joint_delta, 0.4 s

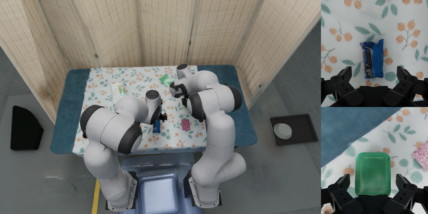R joints 14 28 -6 -117 -14 129 102, 530 -222 60, -21 -27 -94, -78 63 0, 85. L joints -65 5 34 -151 -13 156 -61, 372 31 90, 0 -5 -100, -6 -100 5, 85. Camera -174 29 1264, 49 -2 -87, -3 -100 1

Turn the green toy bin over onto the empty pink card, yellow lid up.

R499500501501500500500501 L522437504488473470629501
